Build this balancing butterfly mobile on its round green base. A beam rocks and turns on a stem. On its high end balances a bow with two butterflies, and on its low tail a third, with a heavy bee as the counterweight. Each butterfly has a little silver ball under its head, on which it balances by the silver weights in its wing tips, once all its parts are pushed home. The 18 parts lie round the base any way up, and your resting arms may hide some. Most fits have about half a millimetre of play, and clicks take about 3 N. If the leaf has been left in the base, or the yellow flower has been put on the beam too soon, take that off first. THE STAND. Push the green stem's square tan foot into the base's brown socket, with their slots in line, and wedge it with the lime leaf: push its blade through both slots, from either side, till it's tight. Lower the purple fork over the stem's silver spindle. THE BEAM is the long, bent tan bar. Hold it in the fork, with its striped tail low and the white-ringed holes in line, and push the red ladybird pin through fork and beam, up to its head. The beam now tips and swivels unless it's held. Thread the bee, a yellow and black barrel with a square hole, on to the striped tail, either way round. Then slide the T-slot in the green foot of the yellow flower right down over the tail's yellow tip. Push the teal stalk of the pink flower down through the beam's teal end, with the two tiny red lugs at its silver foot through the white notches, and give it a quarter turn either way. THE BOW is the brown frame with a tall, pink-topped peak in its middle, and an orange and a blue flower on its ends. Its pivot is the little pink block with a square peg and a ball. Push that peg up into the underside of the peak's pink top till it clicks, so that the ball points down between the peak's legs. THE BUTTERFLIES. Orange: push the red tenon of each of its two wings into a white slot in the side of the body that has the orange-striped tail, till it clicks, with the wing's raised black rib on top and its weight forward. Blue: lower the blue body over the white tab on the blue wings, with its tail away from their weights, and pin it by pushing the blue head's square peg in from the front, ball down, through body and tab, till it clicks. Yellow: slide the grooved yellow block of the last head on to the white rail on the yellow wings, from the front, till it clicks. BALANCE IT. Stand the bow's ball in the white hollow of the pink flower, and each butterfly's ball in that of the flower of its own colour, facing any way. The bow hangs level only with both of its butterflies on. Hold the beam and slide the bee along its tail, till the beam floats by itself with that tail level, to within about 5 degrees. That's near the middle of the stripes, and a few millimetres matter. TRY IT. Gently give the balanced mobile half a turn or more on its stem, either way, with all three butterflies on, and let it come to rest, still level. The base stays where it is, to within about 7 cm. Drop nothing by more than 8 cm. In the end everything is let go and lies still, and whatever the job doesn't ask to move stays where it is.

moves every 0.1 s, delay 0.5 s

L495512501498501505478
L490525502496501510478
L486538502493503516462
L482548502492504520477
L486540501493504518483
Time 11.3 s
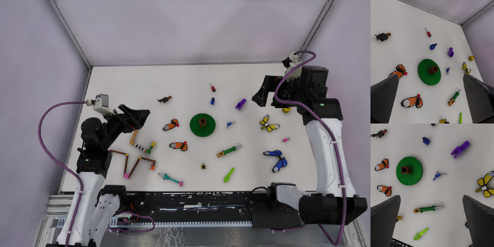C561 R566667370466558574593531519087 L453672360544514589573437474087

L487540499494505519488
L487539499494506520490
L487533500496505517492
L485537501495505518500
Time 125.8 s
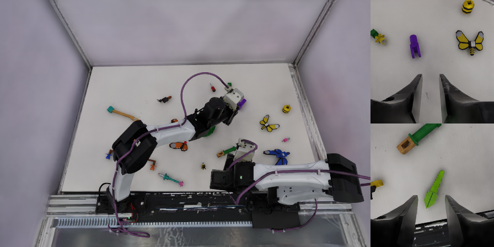C561 R538721320509571570598508480039 L548702379573531561564500423022

R463500504514490500500
R466500504513490499500
R470500503512491499500
R474497504510493500500
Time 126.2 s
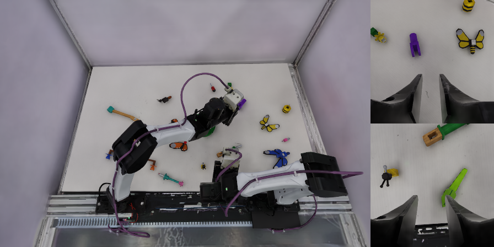C561 R527725317502563577600505494039 L547703379573532561564501423022

R479495508509495500500
R483495510508496500500
R486496512508497500500
R488498514508498500500 L500502500
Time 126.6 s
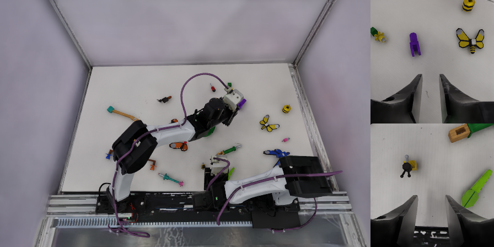C561 R519729316495557582600502505039 L547703379573532561564500423022

R491500515507499499500 L500502500
R494502515507500498500 L500502500
R498501515507500497500 L500502500
R501500513507501497500 L500502500
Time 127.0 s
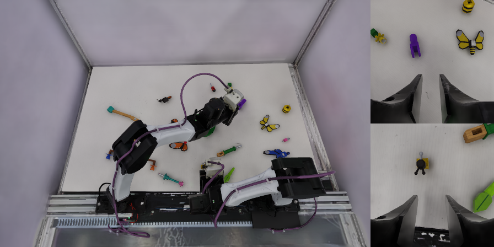C561 R516730316491556583600503509039 L548702379573531561564500423022

R503498511507501497500 L500502500
R504498511506501497500 L500502500
R504498511506501497500 L500502500
R505498511506501497500 L500502500
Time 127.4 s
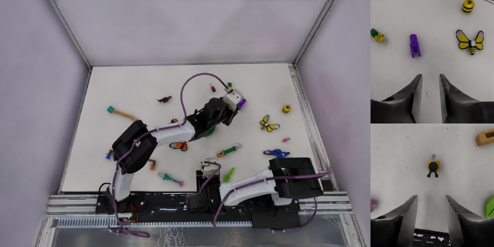C561 R512731317488555583599505511039 L548702379573531561564500423022

R504498509505502497500 L500502500
R503499506504501497500
R502499503 L500502500
R501498501
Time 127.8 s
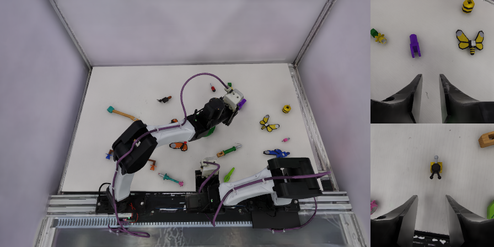C561 R512731318488553584599504512039 L548702379573531561564500423022

R500498500
hold
hold
R499499499
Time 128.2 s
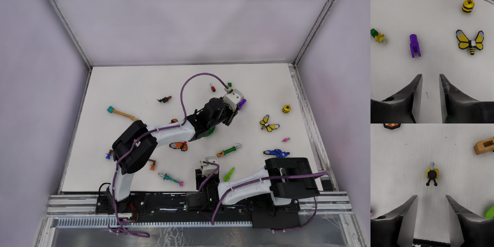C561 R513731320490550586599501511039 L548702379573531561564500423022

R498499499
R498499499
R497498499
R497499499
R497499499
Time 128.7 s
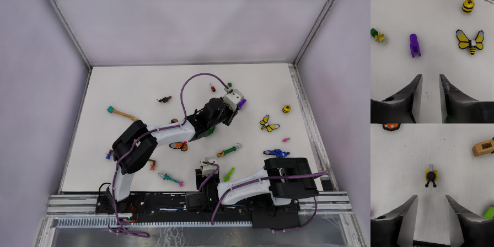C561 R513731320490550586599500511039 L548703379573531561564500423022

R497499499
R498499499
hold
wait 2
R499504507500501501500
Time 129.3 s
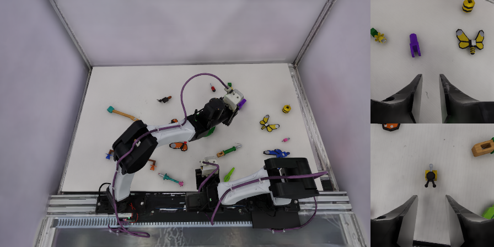C561 R513730320490550586599501511039 L548703379573531561564500423022

R498507514
R499510518500502500500
R500512516
R502514512
R503516509500499496500
R504516508499499496500
R504516507499498496500
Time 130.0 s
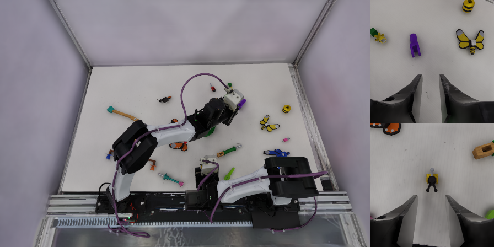C561 R512730323491549587600503508039 L548703379573531561564500423022

R504515507499498497500
R504515506499498497500
R503514503498498497500
R504513500498498498500
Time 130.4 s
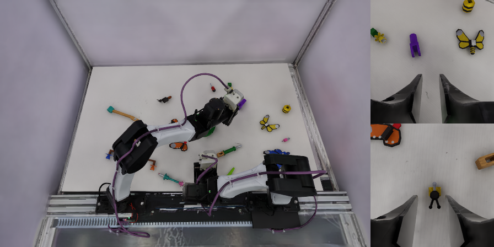C561 R511731327492549587600503507039 L548703379573531561564500423022

R505513498498498497500
R506513498498498497500
R506512498498499497500
R506512498498499497500
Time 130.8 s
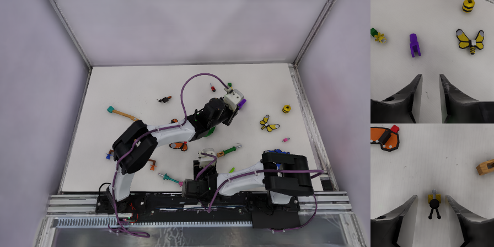C561 R511732330492548587600503507039 L548703379573531561564500423022

R506511498498499497500
R503508498
R501503499
hold
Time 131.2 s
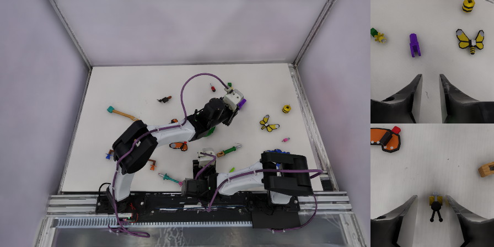C561 R510733330492548588600503508039 L548703379573531561564500423022

hold
R500499500500500501460
R500499500500500501460
R500499500500500500473
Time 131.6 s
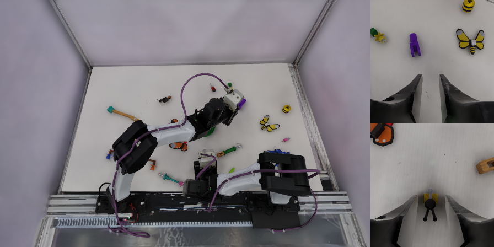C561 R512736329492549587600500509039 L548703379573531561564500423022

R500499500500500500483
R500499500500500500483
R500499500500500500483
hold
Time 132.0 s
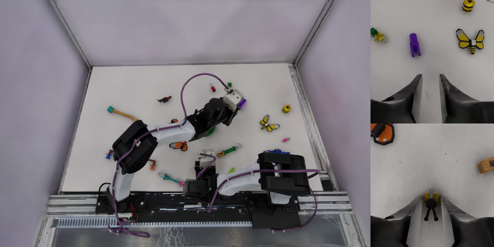C561 R512736329492550586600500509017 L548703379573531561564500423022

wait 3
R501485500 L500500500500500500511
R502471501 L500500500500500500511
R515464506499504503490 L500500500500500500509
R523461512498507507490
R531464516498509508490
R527478511498507505490
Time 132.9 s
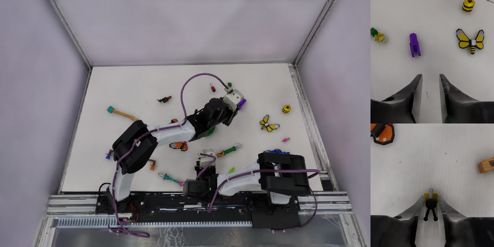C561 R512736329492550586600500509017 L548703379573531561564500423024

R532486508497507503490
R534489508496507503490
R541485512496509505490
R532485510497507505490
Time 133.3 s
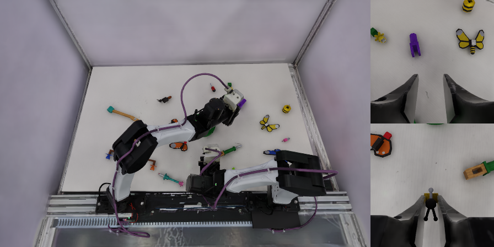C561 R518724333495550586600507502017 L548703379573531561564500423033

R530485509497506504490
R531487508496505503490
R539487511496507503490
R532488508497505503490
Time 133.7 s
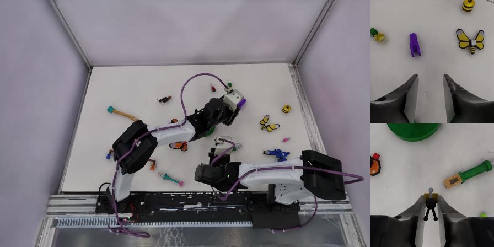C561 R527720337499552585599512494017 L548703379573531561564500423033

R529487508497504503490
R530489508495504503490
R536487510494506504490
R528489508496504504490
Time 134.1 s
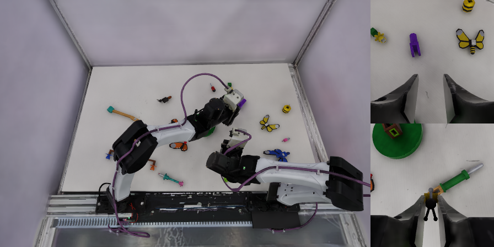C561 R537714341504554584597519484017 L548703379573531561564500423033

R524487507496502504490
R523485508496502504490
R527481512496504506490
R530474515497505508490
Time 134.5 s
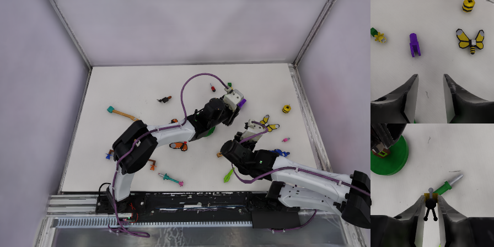C561 R548709346509556582593524473017 L548703379573531561564500423033

R526469517499504510490
R522470516499502509490
R522471516499501509490
R522470516499501509490
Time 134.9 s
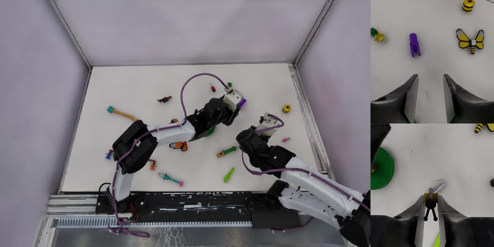C561 R561707349516561578589526462017 L548703379573531561564500423033

R524470518500501509490
R524470520499501509490
R523471520499501510490
R524470521500502510490
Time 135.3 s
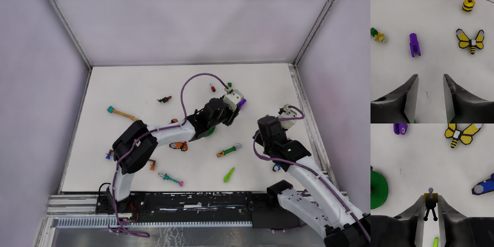C561 R571701353519564574582531452017 L548703379573531561564500423033

R523471521501502509490
R523471520501502509490
R514477517501499507490 L509505498501501499500
R507481514502498505490 L517510495502501498500
